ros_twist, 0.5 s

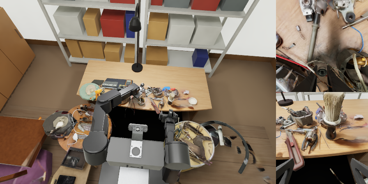R 436 -230 78, 92 0 -39, -1 -100 -3, 99. L 586 50 52, 14 -7 -99, -59 -80 -3, 17. Camera -190 -6 1283, 56 3 -83, 9 -100 2

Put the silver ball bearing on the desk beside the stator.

right_twist: {linear: {x: 0.000, y: 0.000, z: 0.000}, angular: {x: 0.00, y: 0.00, z: 0.00}}
right_gripper: {position: 0.099}
left_twist: {linear: {x: 0.002, y: -0.001, z: -0.037}, angular: {x: 0.00, y: 0.00, z: -0.11}}
left_gripper: {position: 0.013}
